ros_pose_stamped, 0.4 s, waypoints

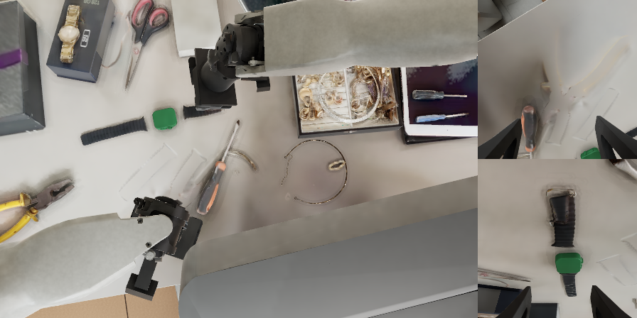R 476 62 87, 3 39 -92, -99 11 1, 48. L 237 172 128, 5 10 -99, 52 85 11, 63. Camera 161 60 992, 19 -5 -98, -23 -97 0
right_pose: {position: {x: 0.4756, y: 0.0618, z: 0.0874}, orientation: {x: -0.654, y: 0.729, z: 0.138, w: 0.148}}
right_gripper: {position: 0.0483}
left_pose: {position: {x: 0.2369, y: 0.1719, z: 0.1284}, orientation: {x: 0.271, y: 0.961, z: 0.057, w: 0.008}}
left_gripper: {position: 0.0635}

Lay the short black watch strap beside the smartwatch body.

right_pose: {position: {x: 0.4746, y: 0.0603, z: 0.0916}, orientation: {x: -0.654, y: 0.729, z: 0.138, w: 0.147}}
right_gripper: {position: 0.0494}
left_pose: {position: {x: 0.2368, y: 0.1718, z: 0.1283}, orientation: {x: 0.271, y: 0.961, z: 0.057, w: 0.008}}
left_gripper: {position: 0.0644}
